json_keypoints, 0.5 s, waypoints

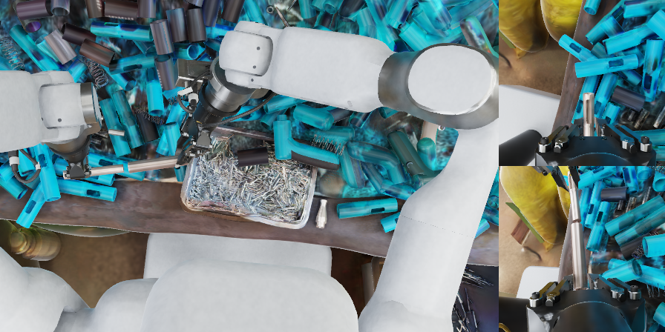R 303 120 108, -46 41 -79, 89 21 -41, 21. L 263 287 116, -17 9 -98, 96 24 -14, 17. Camera 115 -30 1260, 16 1 -99, 9 -100 0
{"right": {"points": [357.6, 71.0, 202.2, 284.4, 115.9, 116.0, 321.1, 124.4, 99.1]}, "left": {"points": [282.9, 276.8, 233.7, 280.5, 291.5, 113.2, 245.3, 282.7, 118.4]}}

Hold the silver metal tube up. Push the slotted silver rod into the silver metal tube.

{"right": {"points": [358.3, 70.3, 202.2, 294.6, 117.5, 111.7, 312.4, 121.6, 103.5]}, "left": {"points": [283.4, 269.5, 233.9, 273.0, 282.5, 114.7, 253.8, 277.7, 117.5]}}
